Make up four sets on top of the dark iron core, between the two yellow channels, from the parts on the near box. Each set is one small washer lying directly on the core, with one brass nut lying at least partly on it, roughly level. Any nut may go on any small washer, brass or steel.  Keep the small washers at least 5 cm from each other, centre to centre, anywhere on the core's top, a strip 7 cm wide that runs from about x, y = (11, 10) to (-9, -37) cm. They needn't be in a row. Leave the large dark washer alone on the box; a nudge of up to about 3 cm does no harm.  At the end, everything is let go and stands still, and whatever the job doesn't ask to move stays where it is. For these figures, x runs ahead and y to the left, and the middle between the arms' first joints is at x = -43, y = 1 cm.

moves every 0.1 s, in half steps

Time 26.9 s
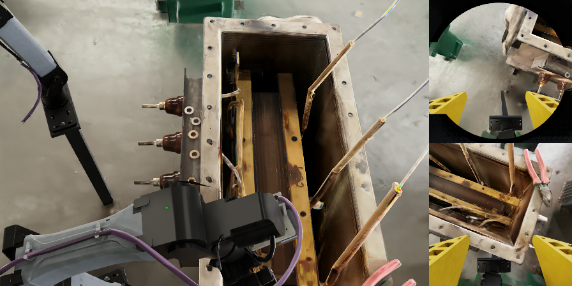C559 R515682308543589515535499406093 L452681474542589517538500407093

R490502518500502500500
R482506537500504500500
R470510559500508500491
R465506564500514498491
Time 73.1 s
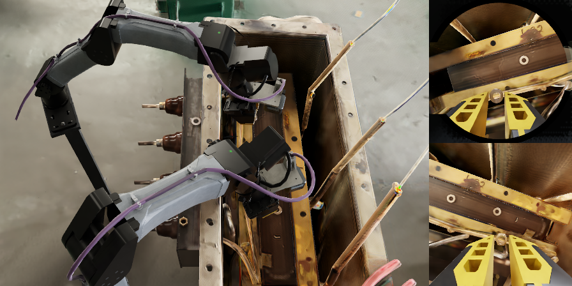C559 R527721346538592507532495405018 L525728406535593493473503404021

R540552524509496494490 L569520479487502475490
R536542523509496494490 L561518481486502477490
R532538523509498494490 L556516483486502477490
R529540520509498494490 L556516483488502479490
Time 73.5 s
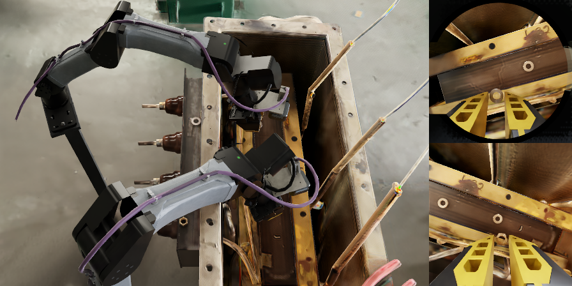C559 R531729348539592508533495406018 L529734405537593492473503404021

R524542515509498498490 L554516482488502479490
R522532514509498498490 L551508481487502481490
R522524514509498498490 L548498483488502479490
R520524514507498497490 L546494483488502479490
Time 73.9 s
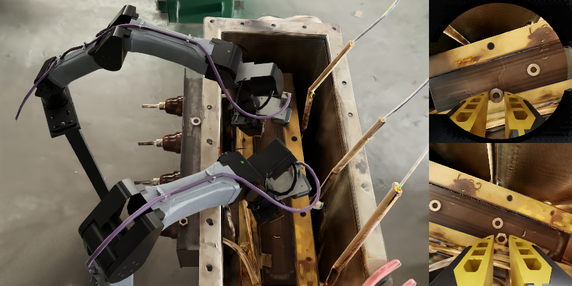C559 R532734348539592509532496405018 L531739405537592492473503404021

R516526513507498497490 L546496483488502479490
R514528511506498499490 L544502484489502482490
R514528511506498499490 L542504484489502484490
R514524511506498499490 L540504483489502484490
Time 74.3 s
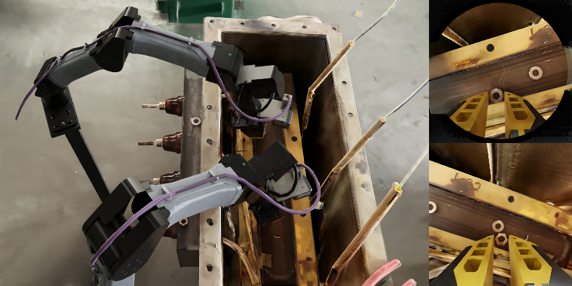C559 R533737349539591509532496405018 L532742404538592492473503404021

R512520511506498499490 L540496485489502484490
R511514508 L538488485489502482490
R511512508 L538484485489502482490
R509512508 L538484485489502482490
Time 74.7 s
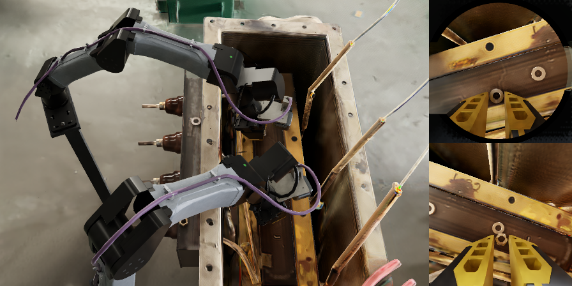C559 R534738349540591510532496405018 L532743404538592492473503404021

R509512508 L538482485489502482490
R505510507 L538482485489502482490
R503506505 L533484486489502484490
R502500502 L527486489493502486490
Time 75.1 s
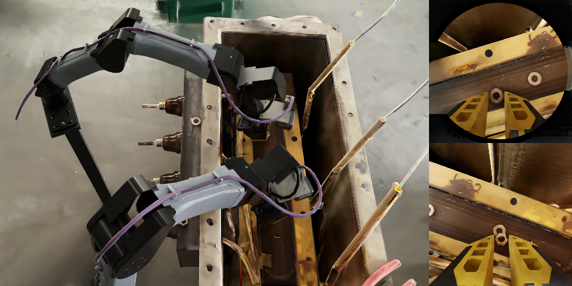C559 R535739350539591512533498406018 L535742403542590489472501404021

R502498502 L520488494494502491490
L515490497497500493490
L508494500
L504496499
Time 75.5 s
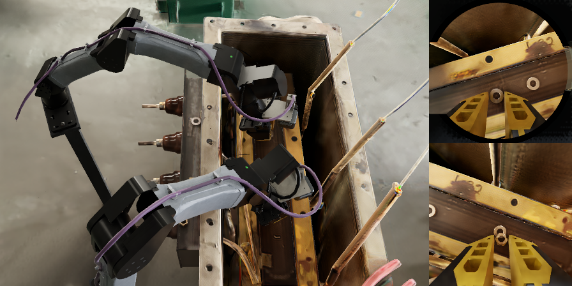C559 R535739350540591513533499406018 L537741402545589487472500404021

L502496500
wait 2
R505510503 L504508499
R511518508 L506518499
R511520508 L506518499
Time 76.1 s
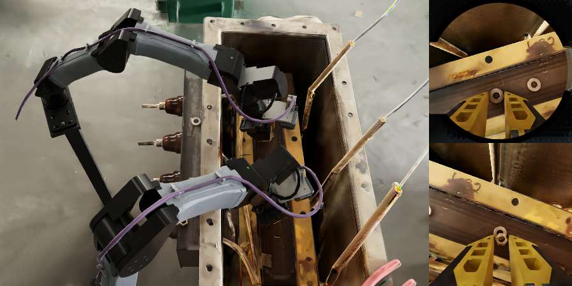C559 R535741350538592512533498406018 L537743402544589487472500404021

R511514508 L506514499
R509500508501500496514 L504504499500500498514
R507500505501500496510 L504500499500500498512
R505500503501500496508 L502500498500500500511
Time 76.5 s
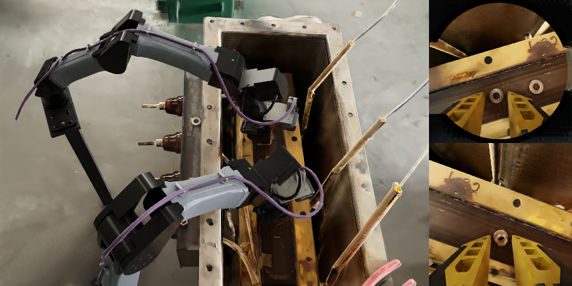C559 R536742351539591512533498406028 L538744402545588487472500404033

R504498503
hold
hold
R496480499 L496480501
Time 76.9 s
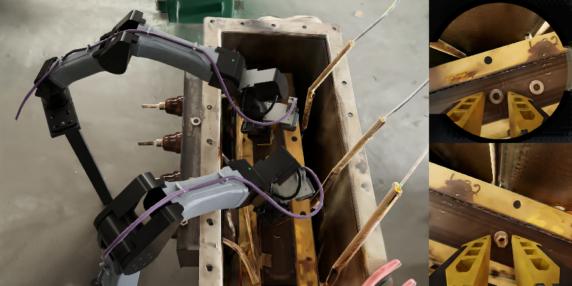C559 R536742351539591512533498406028 L538744402545588487472500404033

R490460498 L491462502
R481424494 L479430502500498500500
R470390488500504500500 L469404504
R460350484503508496500 L453372501500496498500
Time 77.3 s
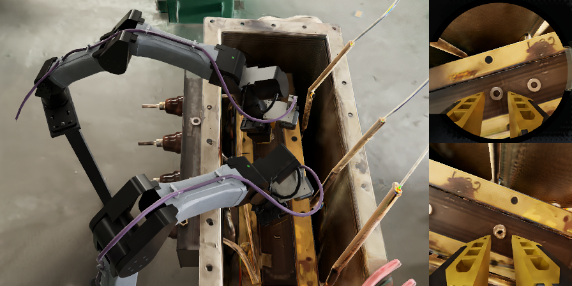C559 R534740350538592511533498406028 L537742402544589487472500404033

R451328480503512495500 L443332499499492494500
R455374481500510498500 L453342499498492489500
R436392473496512501500 L444336495498490487500
R422402462493516505500 L430348492500488492500
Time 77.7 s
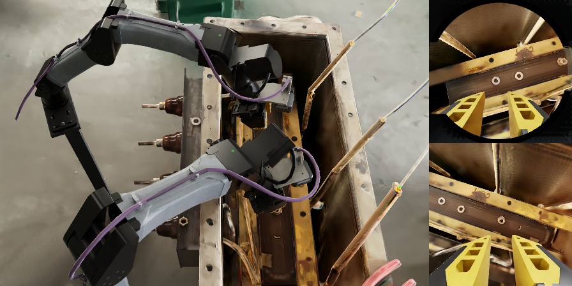C559 R529718349541590513530500405028 L532724402547587487474499403033

R408398459493518503500 L409366494501486496500
R406388461498520498500 L399376496502486498500
R404406459498520498500 L393396503502484500500
R402428458496520499500 L395416508504484503500
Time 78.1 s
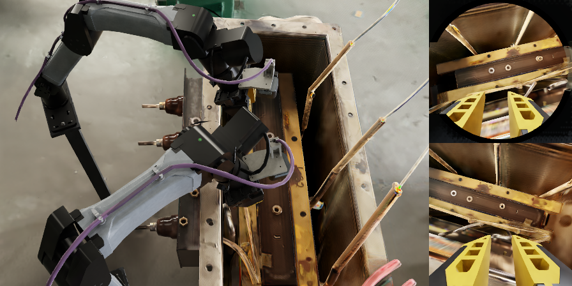C559 R517706347542590511526500403028 L521708399548587487477498403033

R402448458496520499500 L394442510505484505500
R403456456496520499500 L392454511505484505500
R401466452496520497504 L390462511505484505505
R398480447494522499500 L390460511505484503505
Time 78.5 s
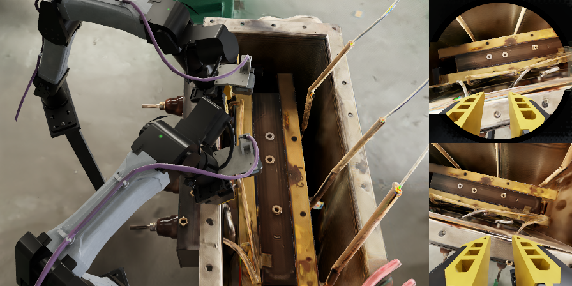C559 R503700346543589511522501402030 L507705399545589490481498402036

R399494443492522500500 L392462511504484501500
R403498442492524500500 L394468512504484499500
R410508439492526498500 L400484513504482499500
R421514437493526496500 L414494514505482497500
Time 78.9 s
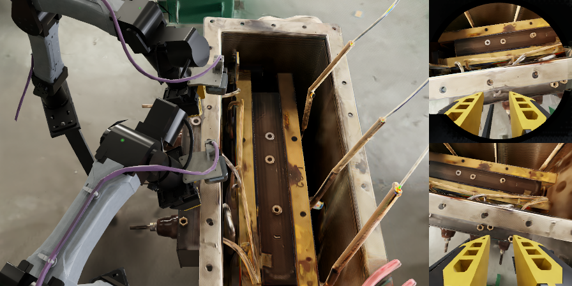C559 R489700343543590509518501402031 L494704398543590492485499401037

R446512442493524495500 L440494515503484496500
R468518447495524495500 L467500514502486492500
R483520454495520495500 L486502511500488490500
R486524458495516495500 L488506510502490490500
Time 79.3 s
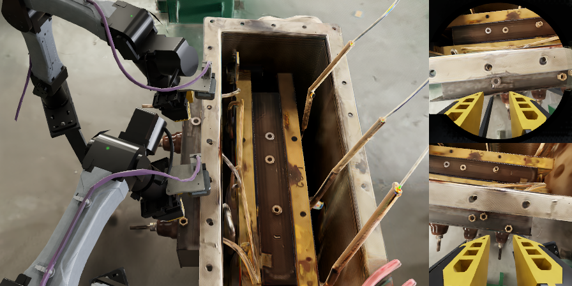C559 R481706339542591503511499401031 L487709398540592495489500401037

R489518465497512493500 L490500508500492488500
R493506472500510492500 L493488507501494486500
R500502478500508492500 L494484509501494486500
R505500483502506490500 L498480508501494486500
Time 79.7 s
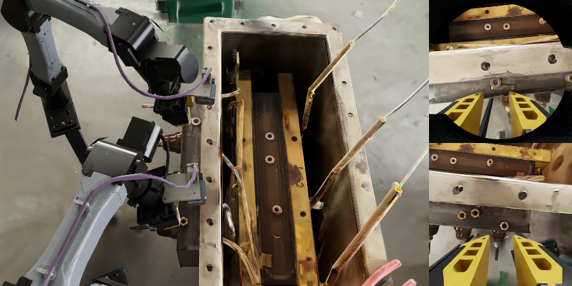C559 R480710337542591501508497400031 L487713398540591496490500401037

R507504485502506490500 L498482508500494488500
R507504485502504492500 L498486510500494488500
R509502485502504492500 L498490510502494490500
R509500485502504492500 L496490511502494490500
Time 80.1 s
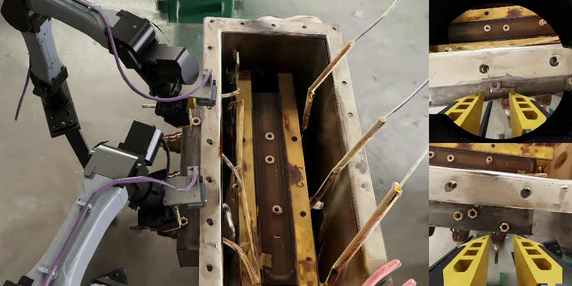C559 R480712337542591500508497400031 L488714398541591495490499400037

R505494487502504492500 L496486511502494490500
R505490487502504492500 L493486513502494492500
R505488485502504492500 L493482513502494492500
R505488485500504492500 L491482513502494492500
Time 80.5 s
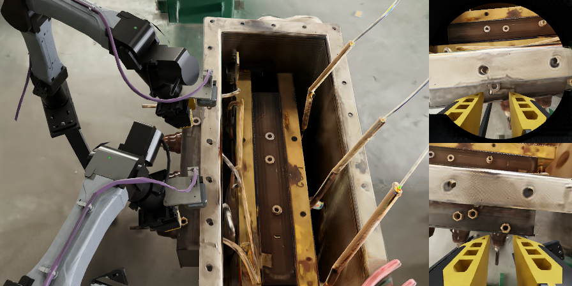C559 R480713337542591501508497400031 L488714398542591495490499400037

R505488483500504492500 L491482513504494493500
R505486483500504492500 L492480511502494492500
R503488484499504494500 L495480507501496494500
R501494486 L495488503
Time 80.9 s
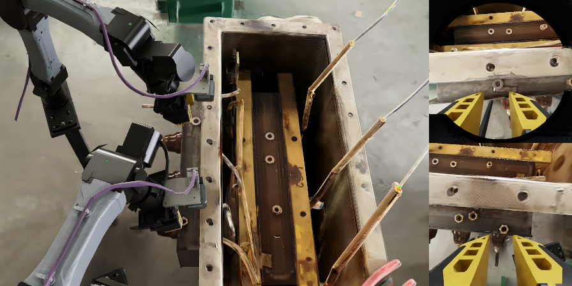C559 R481712336545589502507499400031 L488712400545589497493500400037

R500498490
R500500492 L498504498
R497502493 L498504498
R497502493 L498504500
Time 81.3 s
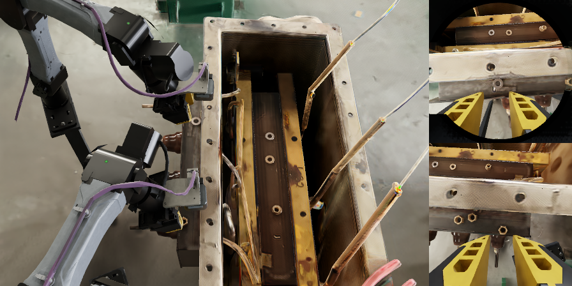C559 R481712336546589501506499400031 L488712399546589497493500400037

R497502495 L500504500
R499502496 L500504500
L500504500
L500504500
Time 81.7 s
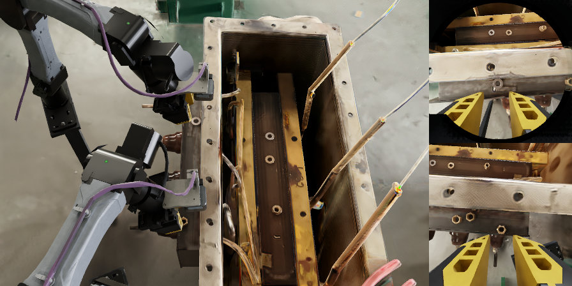C559 R481712335546589501506498400031 L488712399546589497493500400037

L500504500
L500504500
L500504500
L500504500
L500504500
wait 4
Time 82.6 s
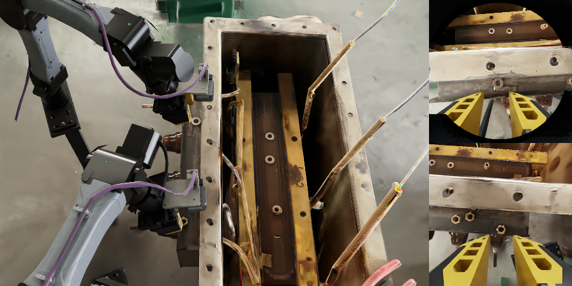C559 R481712335546589500506498400031 L487712399545589497493501400037

hold
hold
hold
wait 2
R502510509500498500505 L505512497500500500505
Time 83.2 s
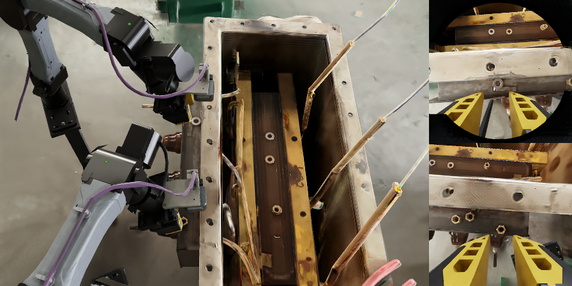C559 R481712335546589500506498400032 L488712399545589497493501400038

R507520514500498500505 L509524494500502500505
R507518516 L511524494
R511518516 L513528494
R513516517 L515528495
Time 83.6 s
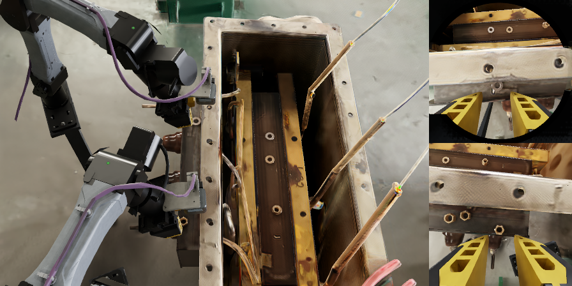C559 R481715334545589499507495400035 L488714399544590498493501400042

R515520515 L515530495
R513516515 L513532496
R513514515506500499500 L511532496
R511512516508500500500 L509528498
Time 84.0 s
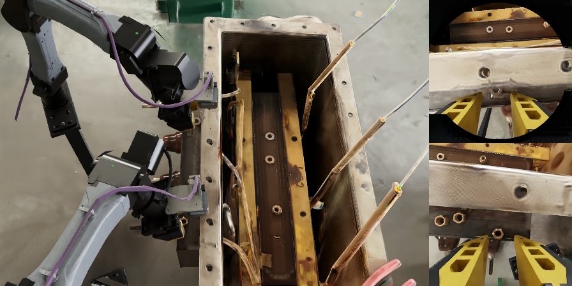C559 R482717334545589497507494400035 L490717398544590498493501400042

R509510516508500500500 L506524499
R507508514508500500500 L506522501
R506508509508500500500 L506522501
R506504509508502500500 L506520501
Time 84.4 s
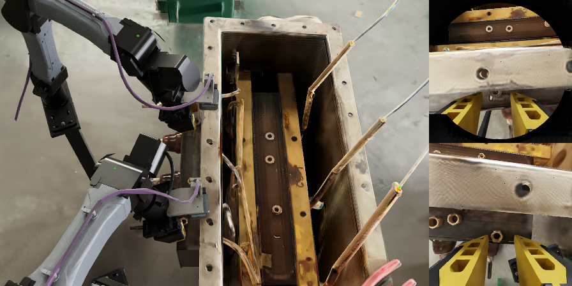C559 R482719333545589497507493400035 L490718398544590498493501400042

R506500511508502500500 L504518503
R506500513508500500500 L504516503
R506500513508500500500 L504516503
R506500513508500500500 L504516501
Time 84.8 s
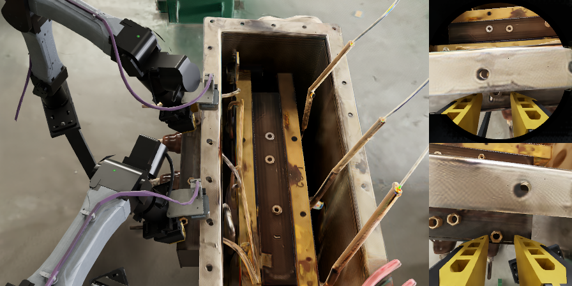C559 R482719333545589498507495400035 L490719398545589498493501400042

R506500513506500499500 L504516501
R506500511 L502512500
R504500509 L502506498
R503500507
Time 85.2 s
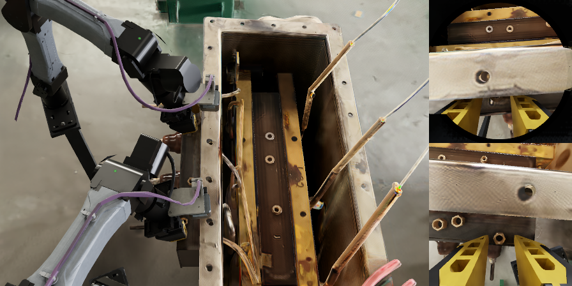C559 R483719335546589500507497400035 L491720399546589497492501400042

L498504500
L496504501
L496504501
L496504501
L496504501
L496504501
L496504501
L496504501
L496504501
L496502501
L496504501
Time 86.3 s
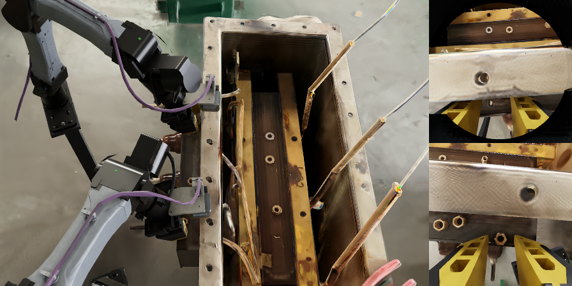C559 R483719335546589501507497400035 L491720399546589497492501400042

L496502501
L496502501
L496502501
L496502501
L496502501
R500500498500500500465 L496502501500500502460
R500500500500500500465 L496502501500500502460
R500500500500500500483 L497502504502498500479
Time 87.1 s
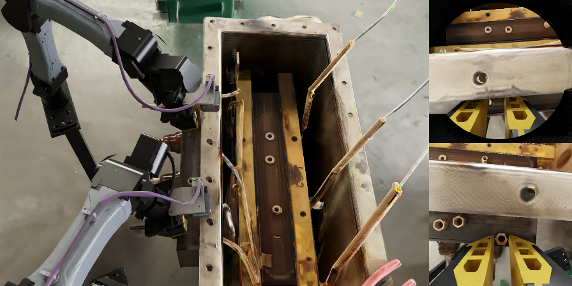C559 R483719335546589501507497400018 L491720398546589496492500400021

R500500498500500500483 L497502504502498500479
R500500500500500500483 L497502504502498500479
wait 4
R500484500 L491488502
R500468500 L485476503
R500434500 L477450504
R498408500 L471424504
R498400498 L475394503
